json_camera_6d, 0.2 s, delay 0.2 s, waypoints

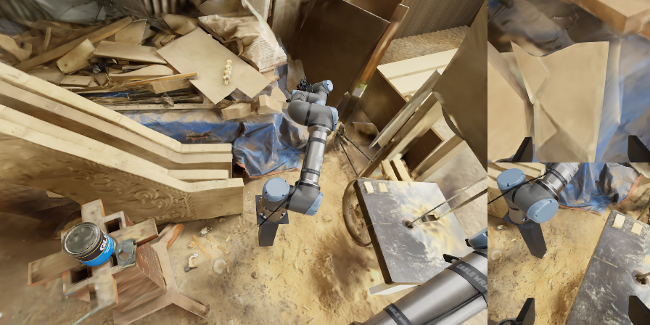R 580 239 680, -25 5 97, 90 -37 25, 87. L 325 -469 1794, -68 5 73, 47 -73 49, 87. Camera 1698, 0 -58 -82
{"right": {"position": [0.580, 0.239, 0.680], "rotation": [-0.367, -0.929, -0.045, 0.896, -0.366, 0.252], "gripper": 0.087}, "left": {"position": [0.325, -0.469, 1.794], "rotation": [-0.560, -0.680, -0.474, 0.472, -0.732, 0.491], "gripper": 0.087}}

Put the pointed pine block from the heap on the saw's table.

{"right": {"position": [0.580, 0.239, 0.679], "rotation": [-0.366, -0.929, -0.042, 0.894, -0.364, 0.262], "gripper": 0.088}, "left": {"position": [0.313, -0.461, 1.815], "rotation": [-0.563, -0.674, -0.478, 0.460, -0.736, 0.497], "gripper": 0.088}}
